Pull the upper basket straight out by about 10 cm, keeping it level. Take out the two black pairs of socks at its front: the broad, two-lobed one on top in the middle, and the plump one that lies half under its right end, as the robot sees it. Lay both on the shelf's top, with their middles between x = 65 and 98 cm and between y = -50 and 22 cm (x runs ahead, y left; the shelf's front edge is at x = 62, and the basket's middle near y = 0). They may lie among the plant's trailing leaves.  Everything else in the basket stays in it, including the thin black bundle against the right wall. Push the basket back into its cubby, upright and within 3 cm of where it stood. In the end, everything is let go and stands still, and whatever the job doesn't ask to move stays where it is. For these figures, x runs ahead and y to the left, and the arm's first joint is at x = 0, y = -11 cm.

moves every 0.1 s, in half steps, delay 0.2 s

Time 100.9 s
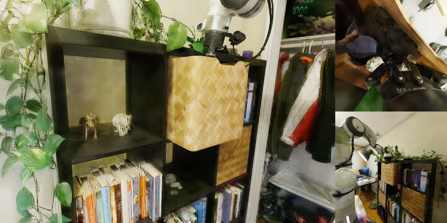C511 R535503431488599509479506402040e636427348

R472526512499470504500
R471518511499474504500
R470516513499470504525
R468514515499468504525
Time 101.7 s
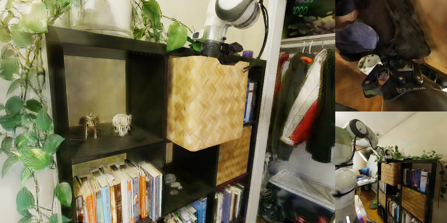C511 R533510432488599507501508400063e633427351

R461506522500466502524
R465504520498474502515
R468502517498484502505
R472500514499490504500
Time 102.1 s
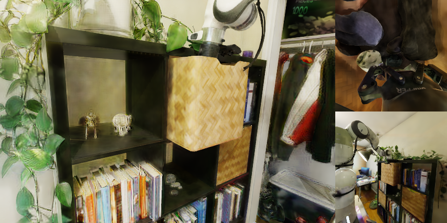C511 R532511433488599507515509402086e632428352

R476500512497494505500
R477498510497496505500
R477498510
R479500509
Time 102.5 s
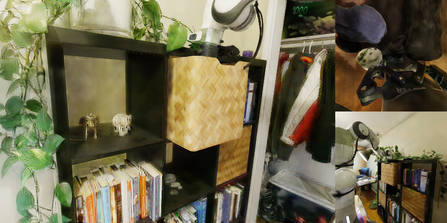C511 R531512434487599507519509402088e631428354

R483504507
R488508504
R494510499
R498514498
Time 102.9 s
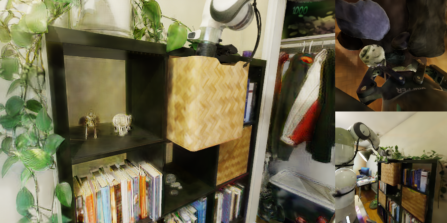C511 R529510435485599507520509402088e630429355

R498514498
R498514498
R500508498496502499460
R500504498496508501460
R502504500494516503460
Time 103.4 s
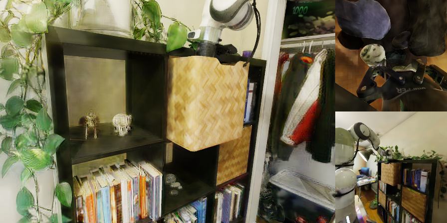C511 R528510435485599507519509402087e630429355

R504504501492522503469
R507508505492522501479
R507510507494520501489
R507512505496514499500
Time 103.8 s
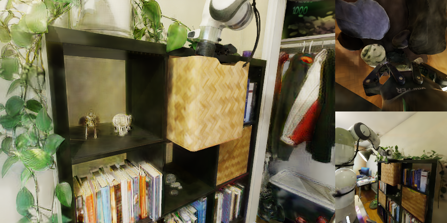C511 R528509436483598505515508401049e630429355

R506514501496512499500
R506516501496512499515
R506518499498508498515
R508522497498508498528
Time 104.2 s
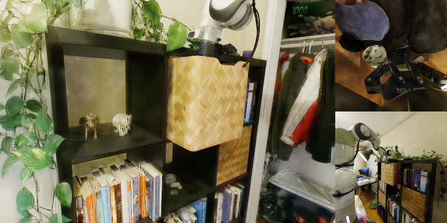C511 R527509437483598505511507401045e630429356

R508526497498508498518
R506530497498508498530
R506534497498506498523
R506536497498506498513
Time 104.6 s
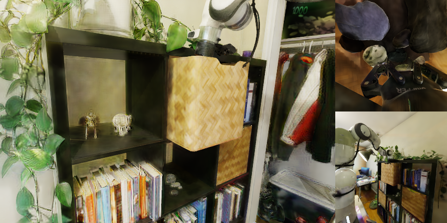C511 R527509437483598505510507401070e630429356

R504538497498506498505
R499534494494506501500
R499534494494506501500
R499534494494506501500
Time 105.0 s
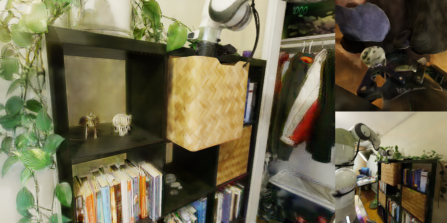C511 R528510437484599506510508401088e629429356

R499534494494506501500
R499534494494506501500
R499534494494506501500
R499534494494506501500
R499534494494506501500
R501516494496506501460
R501500494496506501460
R503498491496518499460
R505500491495528497468
R507500491497534496479
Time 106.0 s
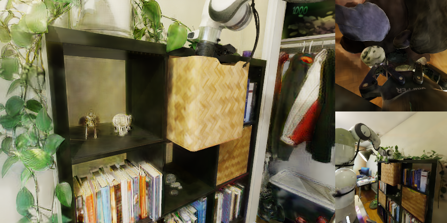C511 R528509437484599506509508401070e629429356

R509500491497534494489
R509498491499526494500
R509500493501516494500
R509502493503510493500
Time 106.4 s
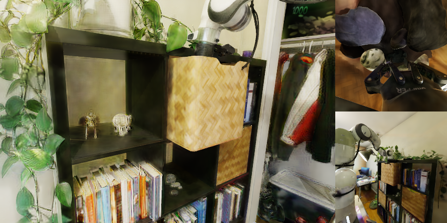C511 R527510437484599505496505400043e629429357

R509504493503508493500
R509506493503506493516
R509510495503506493516
R507512495503506493528
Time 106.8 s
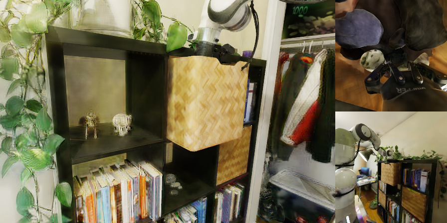C511 R527510437484599505493504400045e629429357

R507516495503506493518
R507520495503506493529
R507524495503504493522
R507526495503504493513
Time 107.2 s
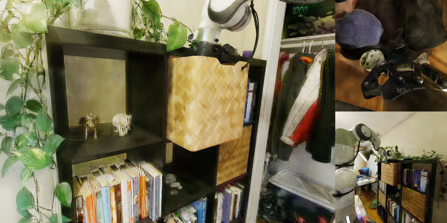C511 R527510437484599505493504400071e629429357

R505528495503504493500
R505528495503504493500
R505528495503504493500
R505528495503504493500
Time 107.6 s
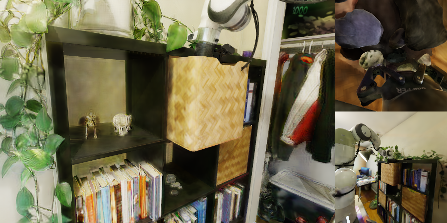C511 R527510437484599505493504400088e629429356

R505528495503504493500
R505528495503504493500
R505528495503504493500
R505528495503504493500
R505528495503504493500
R509516491503504493500
R510502486503502495500
R510506486506502497500
R510510488508500499500
R509512491510500502500
R507516493513500504500
R507520493513498504500
R509524493512498502500
R511528490510498500500
R512532488508498497500
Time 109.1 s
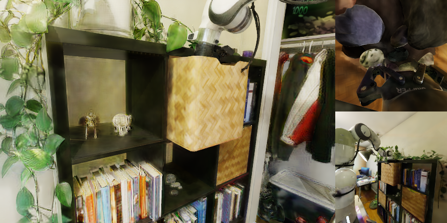C511 R526510439481598509493508401088e629429356

R516530485505498495500
R516530483503498495500
R516530483503500495500
R516530483503500495500
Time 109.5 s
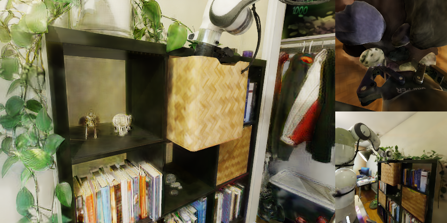C511 R525511439479597511493509401088e630429355

R516530483503500493500
R518530483503500493500
R518528483503500493500
R518528483503500493500
R521514479503500493469
R524500474501500492469
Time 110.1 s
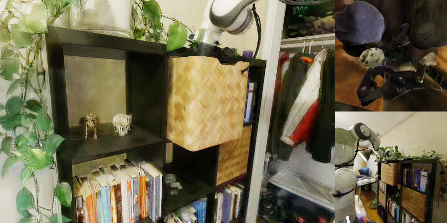C511 R525511439479597511493510401088e630429355

R530498469501500492472
R533494465498498490482
R533492465499500492492
R531490467501500492500
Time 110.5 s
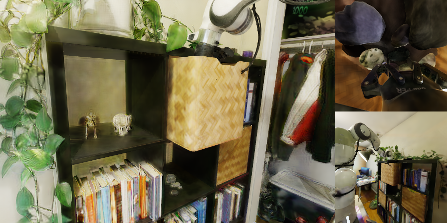C511 R525511439479597510493509401061e630429355

R528488469
R526488472
R524490474
R525490476
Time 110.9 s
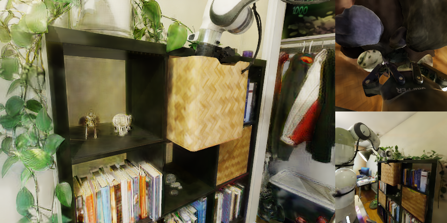C511 R526511437481598509494508400057e630429355

R525490476
R523490478
R520494485
R513498492
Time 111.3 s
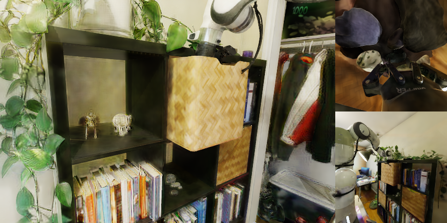C511 R527510436482598509495508400057e631428354

R506502497
R500504502
R497504505
R495502505
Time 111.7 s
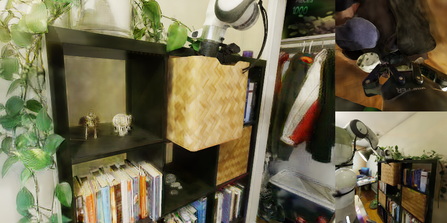C511 R530509434483598510494509401057e633427351

R493502507
R493502507
R493502507
R493502507
R493502507
R493500505
R493500507
R493498505
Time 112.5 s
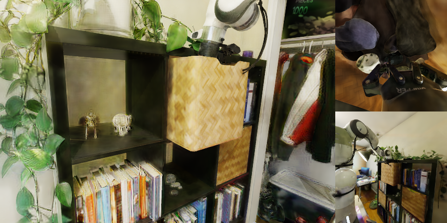C511 R530510433484598510494509401057e633428351

R495496505
R496496503
hold
hold
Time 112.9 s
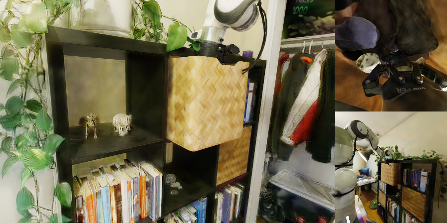C511 R530510434483598510494509401057e633428352

hold
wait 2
R500506502500500502521
R501510504502500502521
R499514506503500504529
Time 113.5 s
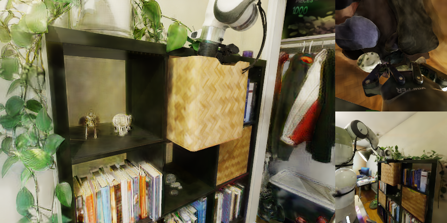C511 R529510434483598510494509401058e632428352

R499518508503500504519
R501520508502500502509
R503522508
R505518507
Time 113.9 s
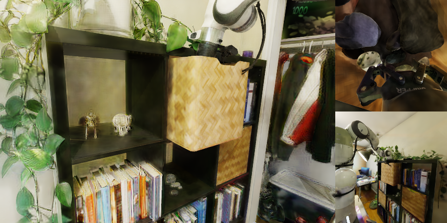C511 R528511435482598511494510401088e632428353

R503516508
R504516510
R502518510
R502518510
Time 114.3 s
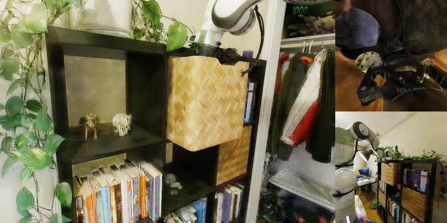C511 R527513436482598511494510401088e631428354

R502520510
R502524510
R501530508
R500500500
